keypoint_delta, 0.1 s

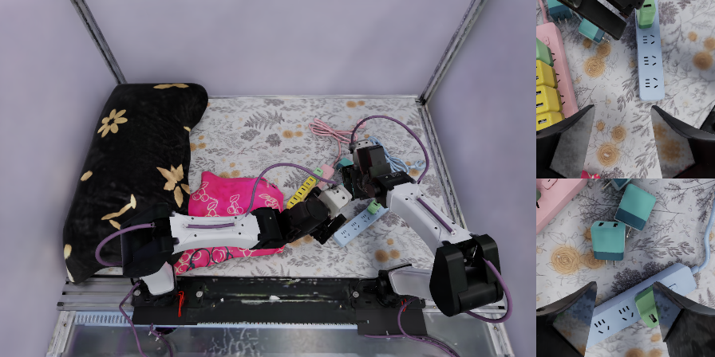R 260 859 468, 1 81 58, 98 -13 17, 62. L 143 811 357, 69 51 51, 58 4 -81, 61. Camera 952, -2 86 51, 100 2 0

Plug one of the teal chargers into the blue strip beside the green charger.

R489513508489478528491460544 L483487490506492501498496507
